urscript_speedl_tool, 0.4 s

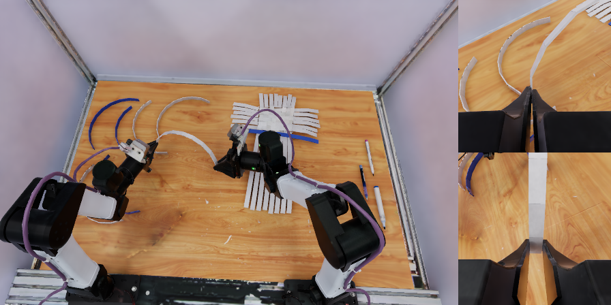R -35 771 307, -93 27 26, 35 35 87, 14. L -242 770 379, 49 7 87, 85 21 -49, 1. Camera 855, 0 91 41, 100 0 0

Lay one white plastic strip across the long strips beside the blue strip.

speedl(in_tool([0.000, 0.002, -0.006, 0.01, -0.02, 0.00]), a=5) # right
rq_move(255) # right
speedl(in_tool([0.001, 0.003, 0.000, 0.01, 0.00, -0.01]), a=5) # left
rq_move(255) # left
